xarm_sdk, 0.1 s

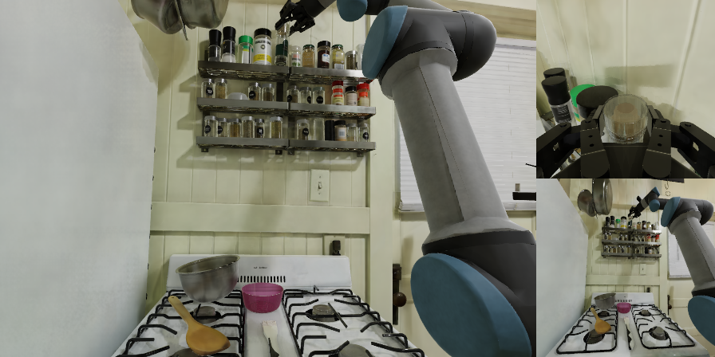R 691 85 895, 90 36 -25, 38 -93 0, 45. Camera -163 500 294, 92 -39 8, -39 -92 2
arm.set_servo_cartesian([690.5, 85.4, 895.1, 179.7, -75.5, 22.4])
arm.set_gripper_position(447)

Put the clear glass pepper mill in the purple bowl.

arm.set_servo_cartesian([678.9, 90.1, 896.6, 179.8, -74.6, 22.3])
arm.set_gripper_position(46)
